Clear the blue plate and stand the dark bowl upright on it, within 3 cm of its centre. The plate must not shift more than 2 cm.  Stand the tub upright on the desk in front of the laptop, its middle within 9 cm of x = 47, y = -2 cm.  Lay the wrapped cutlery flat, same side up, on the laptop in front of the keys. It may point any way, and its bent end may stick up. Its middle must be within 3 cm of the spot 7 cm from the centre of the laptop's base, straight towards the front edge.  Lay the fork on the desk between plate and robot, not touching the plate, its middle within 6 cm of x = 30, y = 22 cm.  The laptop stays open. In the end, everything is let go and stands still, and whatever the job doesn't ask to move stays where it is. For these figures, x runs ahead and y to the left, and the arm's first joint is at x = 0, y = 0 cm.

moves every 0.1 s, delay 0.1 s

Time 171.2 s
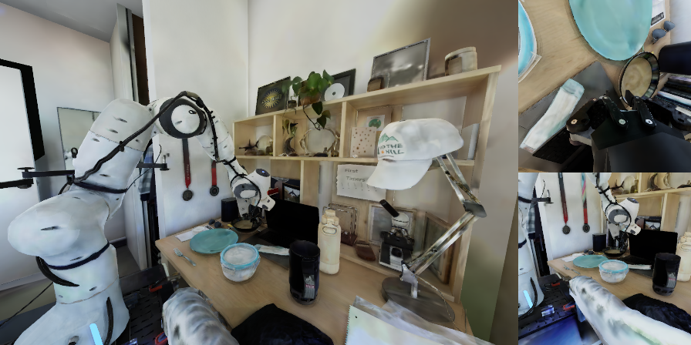C507 R492602470484590541472456585041e438476373

R503505518507496501500
R503504518507496501500
R503504517506497501500
R505504514505498501500
R506504512505499501500
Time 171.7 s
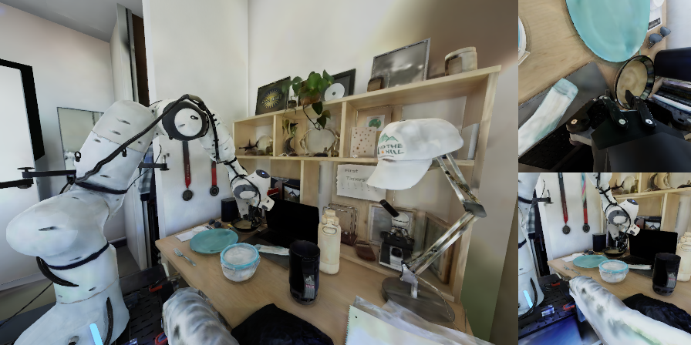C507 R490602473483589543468454583041e439477373

R507504511504499501500
R508504510504499501500
R508504509504500501500
R507504509504500501500
R506504508503500501500
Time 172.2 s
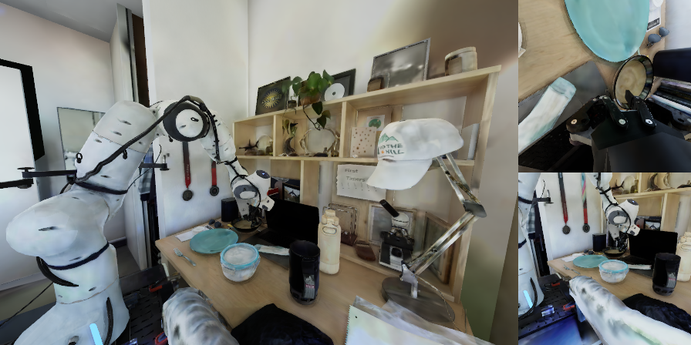C507 R491602474482588545468452582041e440477373

R505504506
R503502504
R501501502
hold
R499498499
